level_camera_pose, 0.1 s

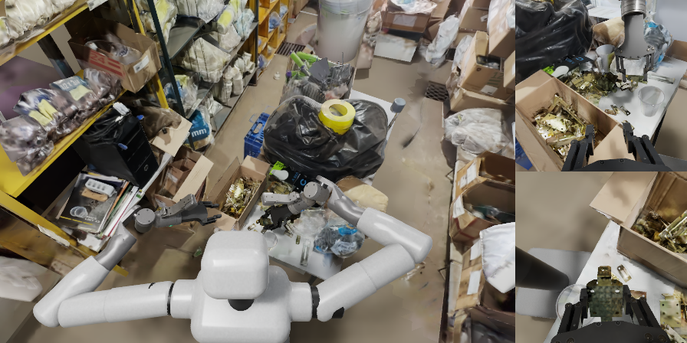R 49 1049 452, -67 73 -11, -14 2 99, 40. L -136 981 465, 89 34 31, 30 7 -95, 36. Camera 1199, 1 84 55, 100 -2 0
R512762363433573489486502599040 L466745366589534531530507405036

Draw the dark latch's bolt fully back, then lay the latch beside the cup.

R512762363433573489486502599000 L480751366591536520519506402036
